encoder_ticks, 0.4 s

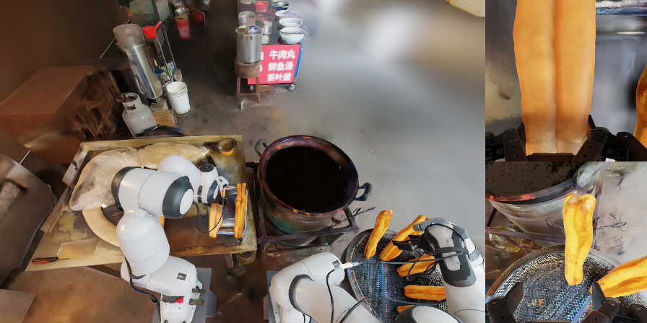R joints 23 -44 -96 -125 -23 124 -78, 194 -739 225, 40 18 -90, 32 -95 -5, 89. L joints -11 13 -4 -149 -9 156 -7, 398 131 56, -9 -6 -99, -1 -100 6, 71. Camera -120 -38 1156, 62 2 -78, 4 -100 0
2311,1548,956,625,1789,3457,1164,89,1920,2192,1997,354,1947,3828,1973,71

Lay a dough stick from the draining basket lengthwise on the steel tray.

2376,1416,860,705,1804,3461,1074,90,1920,2192,1997,354,1947,3828,1973,70
